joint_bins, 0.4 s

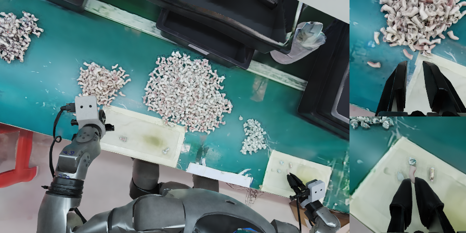R joints 32 -52 -26 21 26 -14 63, 117 -355 35, 60 38 -71, 54 -84 1, 5. L joints 39 58 30 -22 -90 43 22, 150 327 49, 48 12 -87, 36 -93 7, 19. Camera 162 241 735, 6 -20 -98, 27 -94 20

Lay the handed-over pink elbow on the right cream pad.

109 131 137 158 123 115 132 6 116 125 125 151 131 120 132 63
